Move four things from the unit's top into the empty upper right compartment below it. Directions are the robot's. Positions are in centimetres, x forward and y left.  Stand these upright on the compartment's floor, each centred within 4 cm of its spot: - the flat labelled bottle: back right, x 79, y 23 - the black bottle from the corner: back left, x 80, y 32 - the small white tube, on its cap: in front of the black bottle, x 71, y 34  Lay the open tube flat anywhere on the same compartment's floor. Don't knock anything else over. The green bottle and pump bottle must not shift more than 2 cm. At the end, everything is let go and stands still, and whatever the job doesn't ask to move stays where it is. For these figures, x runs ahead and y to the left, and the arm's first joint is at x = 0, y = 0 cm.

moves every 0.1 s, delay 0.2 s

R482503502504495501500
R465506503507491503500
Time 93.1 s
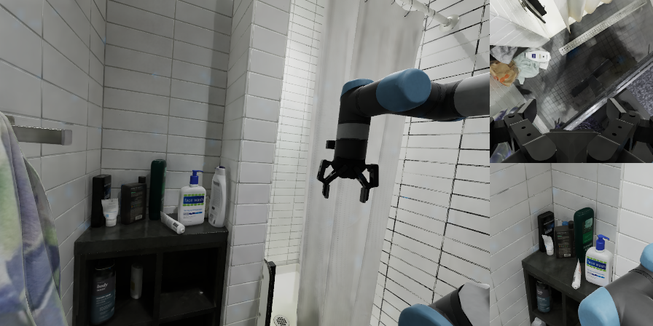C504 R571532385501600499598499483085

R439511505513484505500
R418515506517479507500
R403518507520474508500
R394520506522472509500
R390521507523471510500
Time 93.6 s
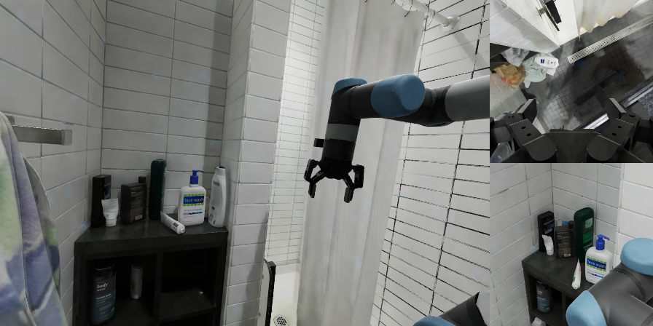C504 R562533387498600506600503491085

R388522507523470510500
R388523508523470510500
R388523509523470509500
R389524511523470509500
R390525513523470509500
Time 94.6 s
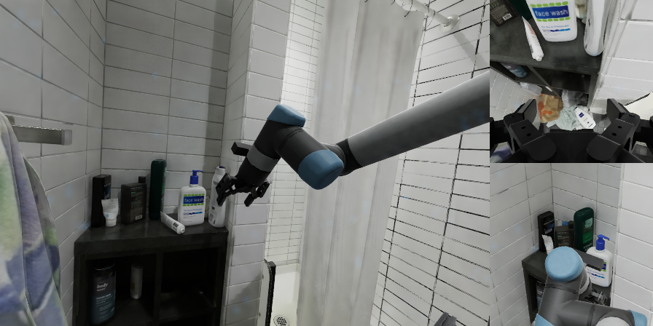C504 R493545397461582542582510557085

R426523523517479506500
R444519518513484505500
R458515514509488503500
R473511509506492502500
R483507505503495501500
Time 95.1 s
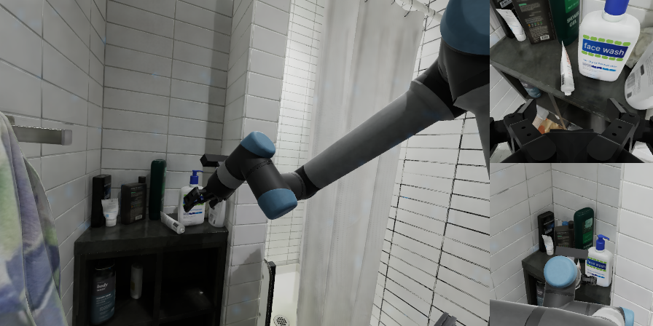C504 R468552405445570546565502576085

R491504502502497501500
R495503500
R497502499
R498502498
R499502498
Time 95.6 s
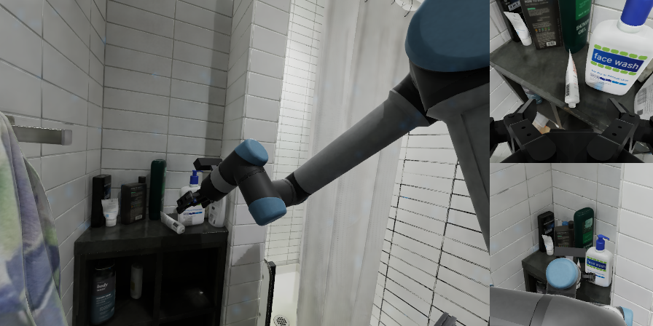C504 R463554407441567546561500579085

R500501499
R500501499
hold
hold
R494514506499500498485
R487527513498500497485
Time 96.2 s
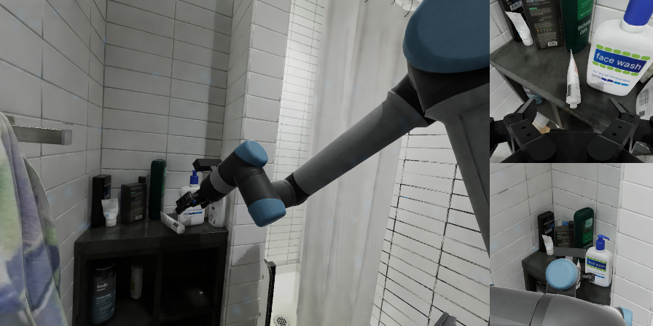C504 R463554406441567546561500579085

R479540519497500496469
R474548524497499496469
R473546524497499496481
R475541522498499497484
R479532519
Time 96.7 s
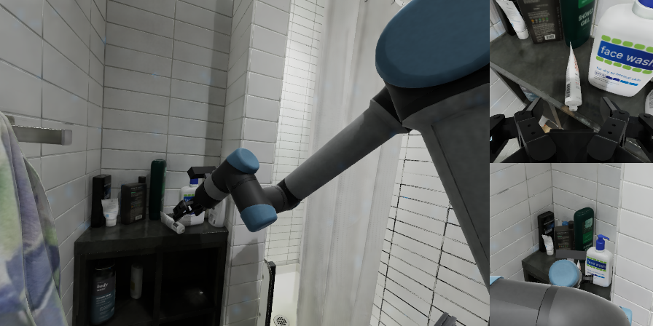C504 R458562410443569544561500580064

R482525516
R488516511
R492509507
R495504504
R497501503
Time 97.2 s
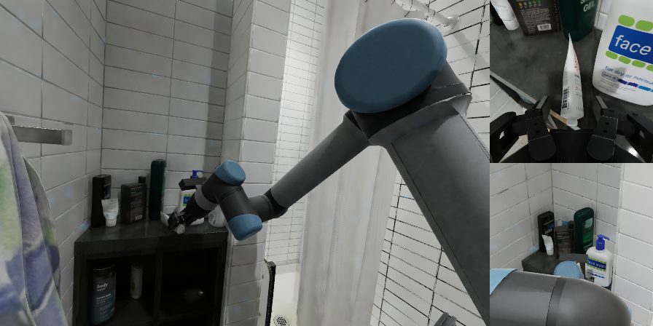C504 R453572415444571542560500580054

R498500502500500500460
R499499501500501500460
R500499501500501500460
hold
R501500500500500500460
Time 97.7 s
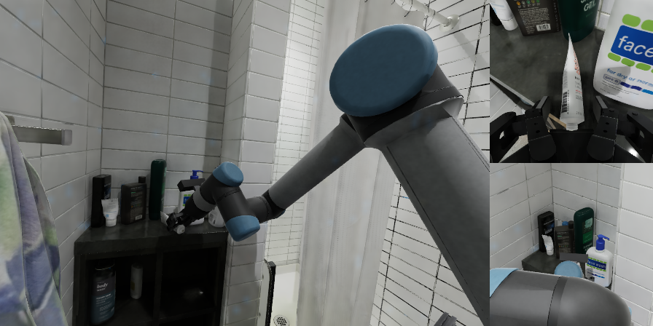C504 R451573416444571542560500580047

R501500500500500500474
R501500500500500500474
R503488496500500500474
R505475492
R512473478500505500490
R520474466500508500490
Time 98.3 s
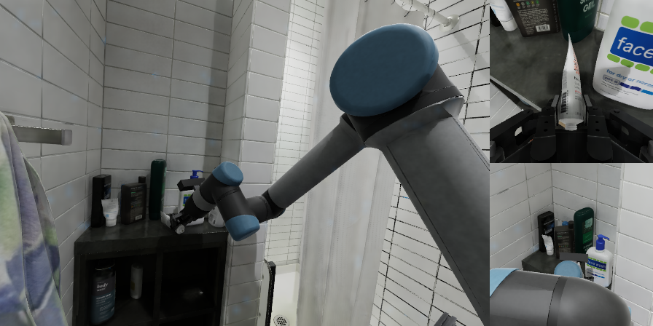C504 R451572416444571543560500580026

R531481447500514500490
R540487431500518500490
R547493421500522500490
R551496415501524501490
R549509422501524501490
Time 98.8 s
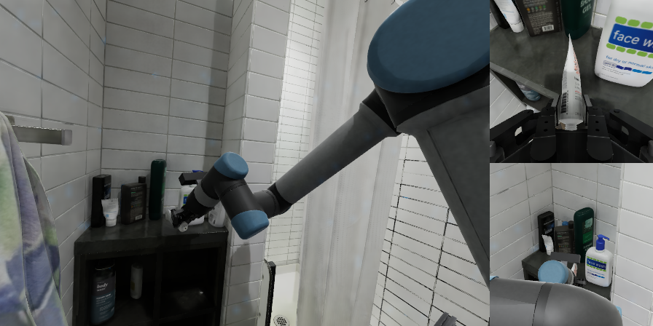C504 R458566404449571548568500573026

R545520430501525501490
R536542450501524501490
R528561467500524500490
R519579483500524500490
R514593495500524500490
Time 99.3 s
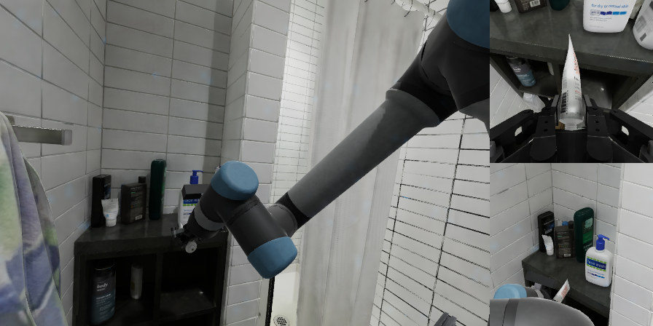C504 R471570383462571559584500554026

R510601502500523500490
R508605506501523500490
R506606508501523500490
R506607509501523500490
R505603509501522500490
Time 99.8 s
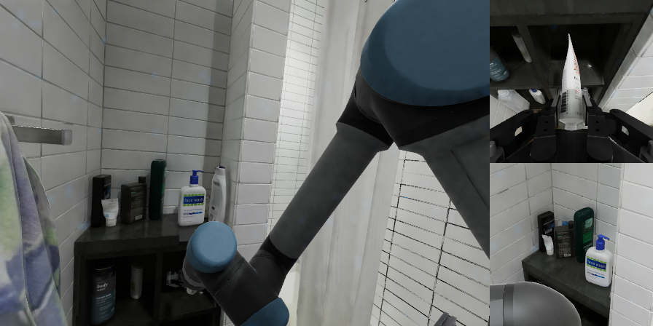C504 R475598381478571567595500531026

R504599509500521501490
R502586511500517501490
R500575513500514501490
R499557514500510500490
R497542515500506500490
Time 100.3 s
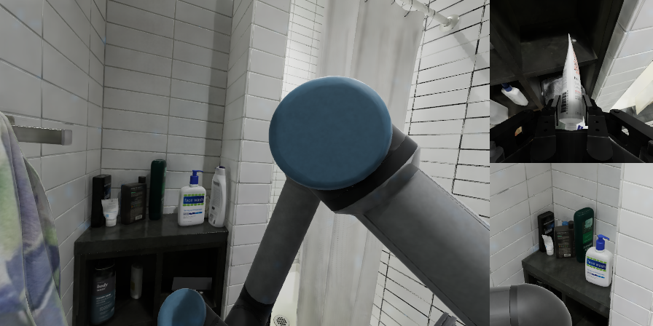C504 R476627384494571570600500509026

R498527512500504500490
R499516509
R500508506
R500504504
R500502503
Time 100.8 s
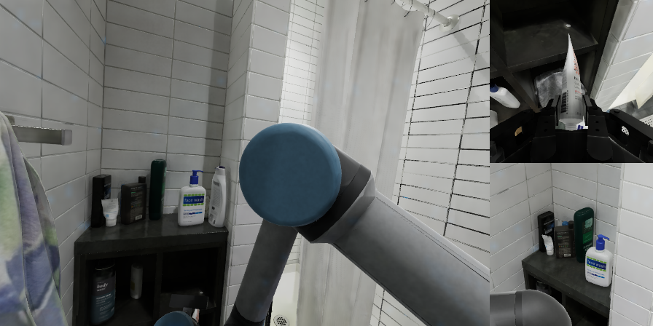C504 R476640387498571570600500503026

R500501502
hold
hold
hold
hold
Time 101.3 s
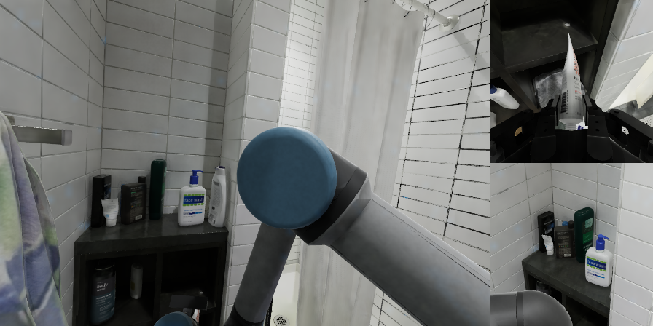C504 R476640388499571570600500502026

R500500517
R499500534
R499502557
R498503574
R498504583
R498504588
R498504582
R498504576
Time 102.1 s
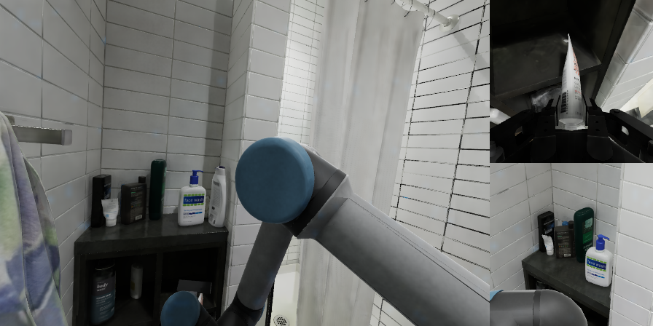C504 R475641405499571571600500502026

R498507559
R498509544
R499509528
R499507516
R499505508
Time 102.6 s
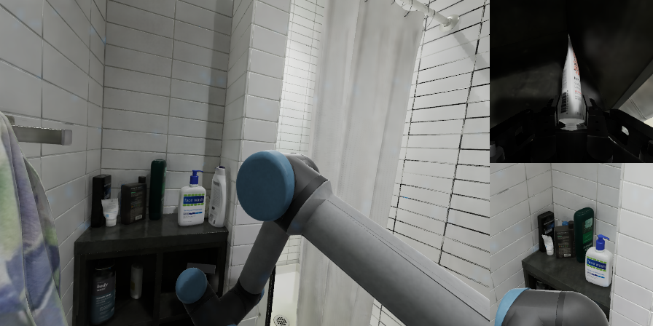C504 R475642425499571571600500502026

R499503503
R499502501500499500516
R499501500500499500516
R499501499500499500516
R500500499500500500516
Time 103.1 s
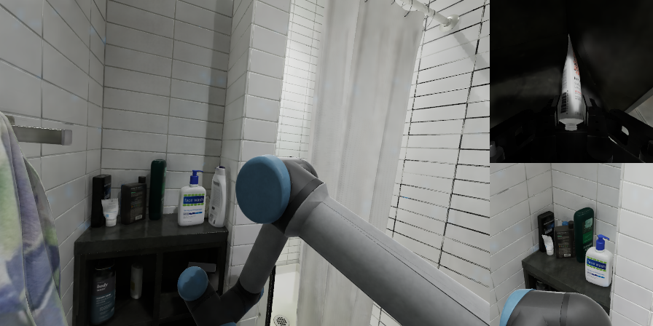C504 R475644429499571571600500502026

R500500499500500500513
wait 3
R501497483
R501494466
R500485445
R498476429501499500500
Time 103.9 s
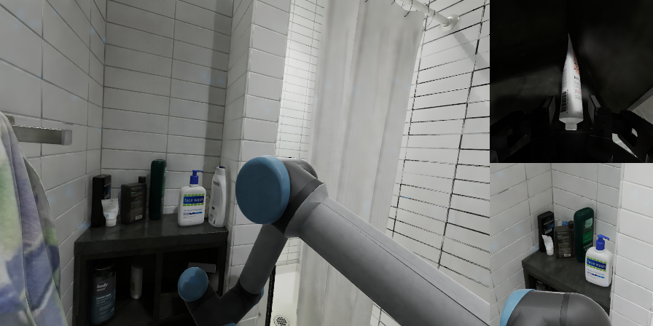C504 R475644428498571570600500502042

R491458432503498500500
R485443439505498501500
R476426456508497501510
R470414470510496501510
R465405480511496502510
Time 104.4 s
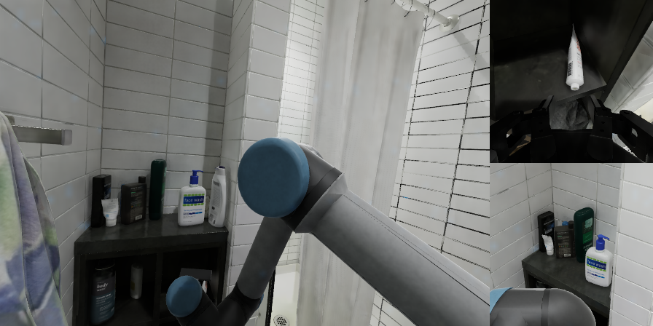C504 R473636410498570572600500503042

R462400487511495502510
R461397490512495502509
R460395491512495502508
R459394492512495502508
R459393492512495502508
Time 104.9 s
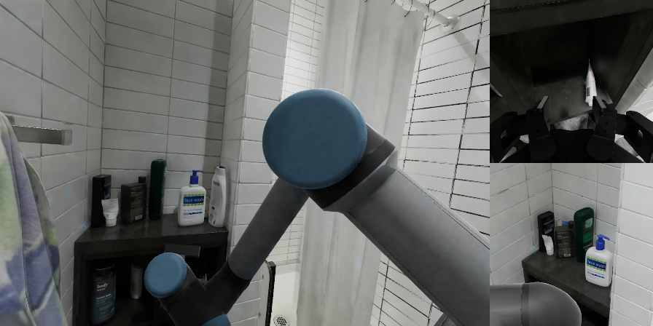C504 R463609404493561579600501508052

R458393492512495502509
R457394493512495502508
R450398496514494502508
R444401499515494502508
R432412505517493503500
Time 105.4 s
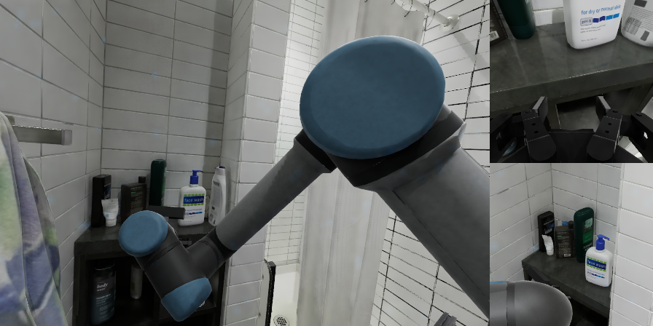C504 R451578402488551585599501513063

R423422511518492503500
R418440516519492503500
R416454520519492503500
R423469520517493503500
R431479519515494502500
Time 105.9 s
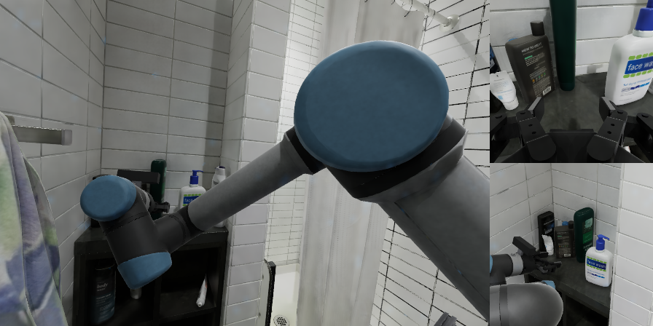C504 R432555404481537591598501520067

R447487515511496502500
R460492511509497501500
R474496507506498501500
R485498503503499500500
R492499501
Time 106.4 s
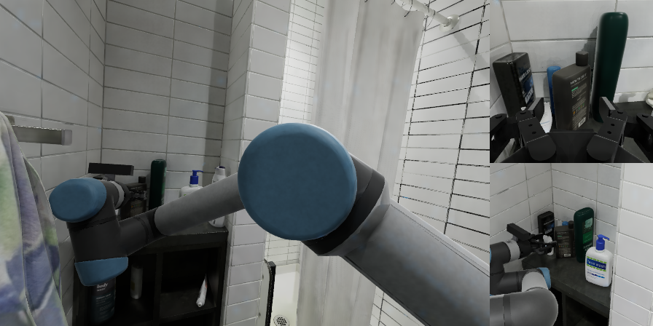C504 R412547410474522594596500526067

R496499500
R498500499
R498500499
hold
hold
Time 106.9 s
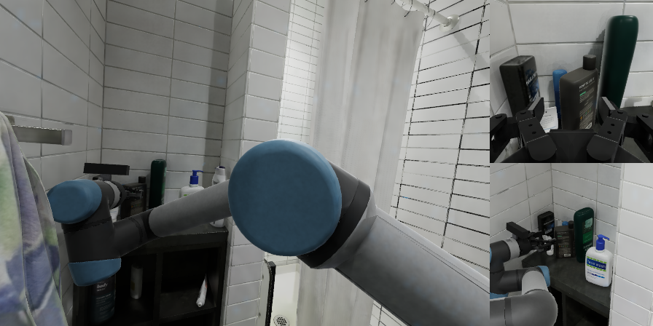C504 R408547411474520594596500527067

hold
hold
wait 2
R499502516502505501500
R498505533504510501500
R497506543504512501500
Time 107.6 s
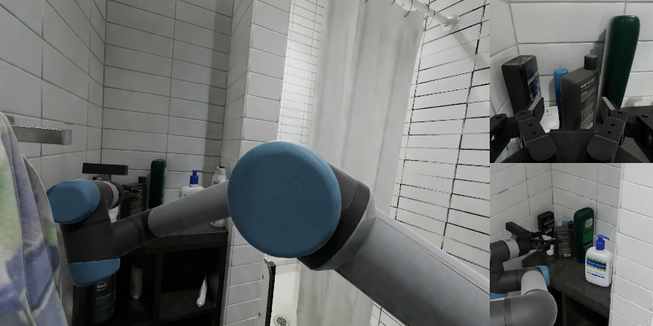C504 R408547411474520594596499527067

R497507549503512501500
R497507545502509501500
R498506539501507501500
R499504528501504500500
R500502519
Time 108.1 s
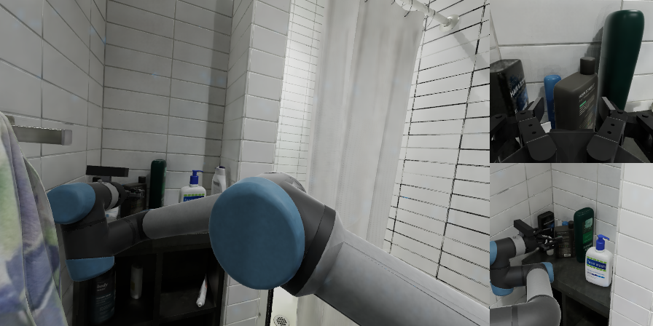C504 R406548422483516597598499517067

R501501512500502500460
R501500507500501500460
R502500505500501500460
R502500504
R501500502500500500460
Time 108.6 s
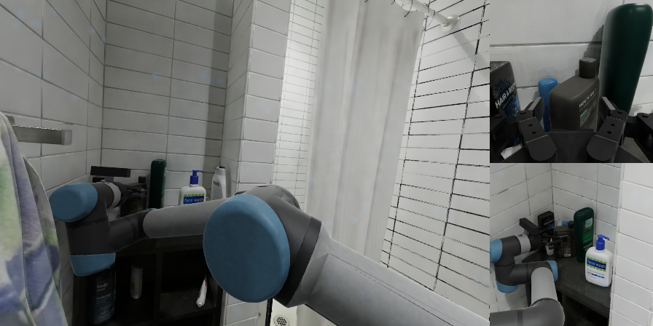C504 R406549427486516598599499515060

R501500501500500500460
R500500500500500500461
R500500499500500500461
R500500499500500500461
hold
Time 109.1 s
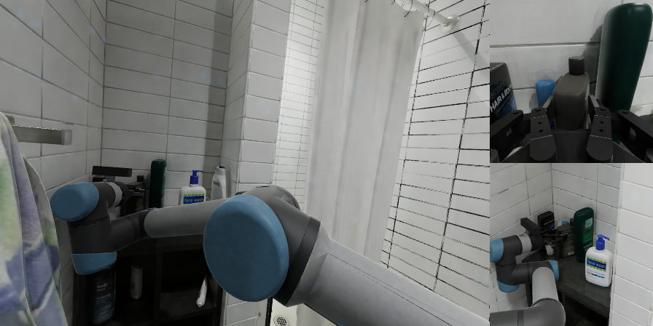C504 R406549428486516598599499514039

R503493492500498500490
R507485485500496500490
R519482467500489500490
R530481451500483500490
R546482438500481501490
R559484429500480501490
R573487429500484501490
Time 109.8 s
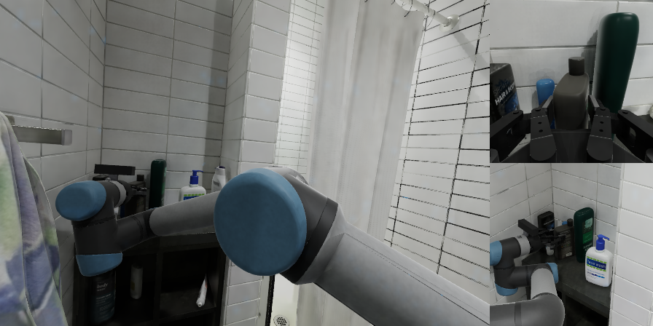C504 R410547422479516597598499521039

R583489432500489501490
R591492438500493501490
R595493442501497501490
R595502448501500501490
R594509452
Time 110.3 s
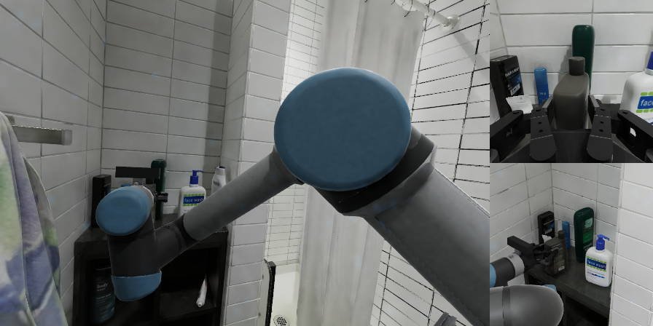C504 R431545403466516592594499535039

R582529462500502500490
R571547471500503500490
R552567483500504500490
R538582493500504501490
R527594500500504501490
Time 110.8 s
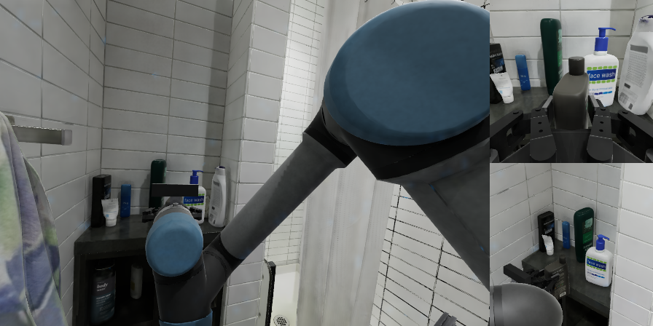C504 R455549390466516593594499534039

R520601505500504501490
R517605508500504500490
R515607510500505500490
R514603511500505500490
R513600511500504500490
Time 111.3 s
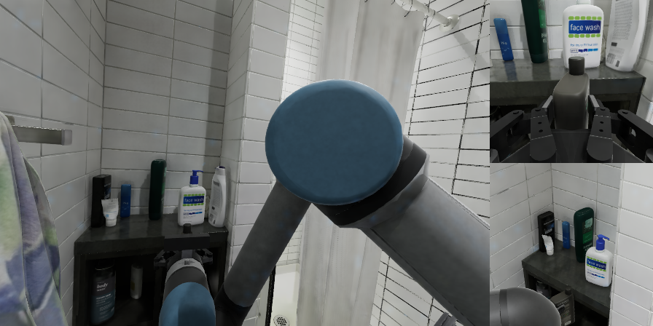C504 R466579390470516594595499530039

R510588512500504501490
R507577514501503501490
R503558515
R499542515
R498526512
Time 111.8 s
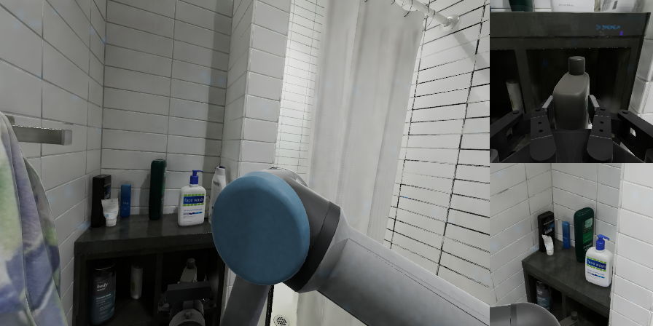C504 R469608393474516595597499526039

R498514508
R498507505
R498503503
R498501501
hold
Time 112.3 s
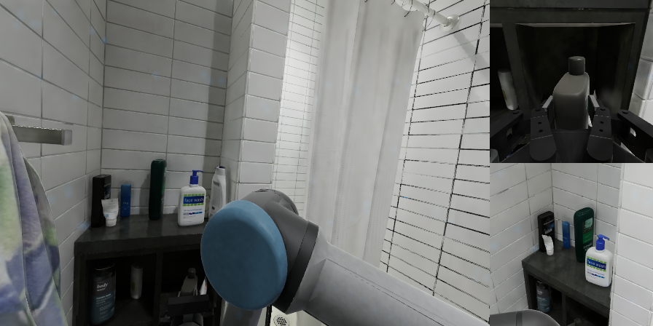C504 R469616396475516596597499525039

hold
hold
hold
hold
hold
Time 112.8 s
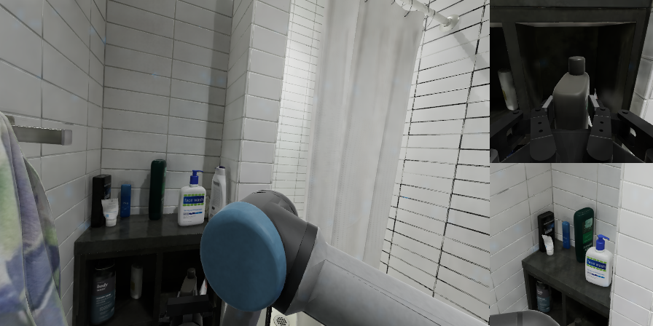C504 R469616396475515596597500525039

R497500515
R494501531
R491502554
R488503572
R488504583
R489505588
R491505588
R494506586
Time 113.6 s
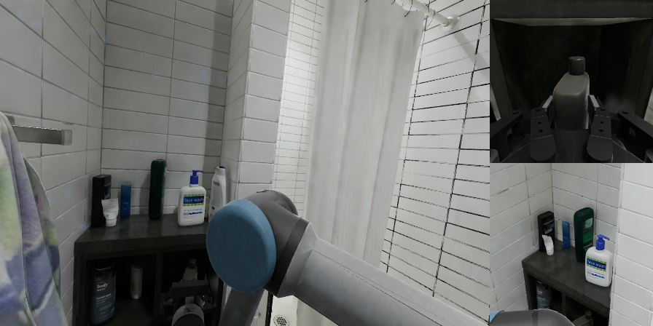C504 R466617412475515596597500525039

R496506579
R498506572
R499506558
R500507546
R501506531
